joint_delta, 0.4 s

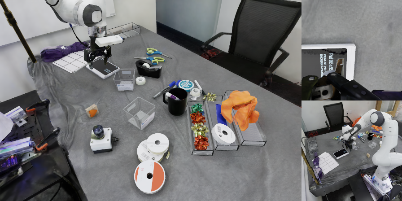R joints -22 36 38 -118 -27 130 -71, 502 151 90, -23 -2 -97, -95 -21 23, 89. Camera 267 -716 612, 39 62 -68, 82 -58 -5

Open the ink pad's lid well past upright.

R596609470671492402537499
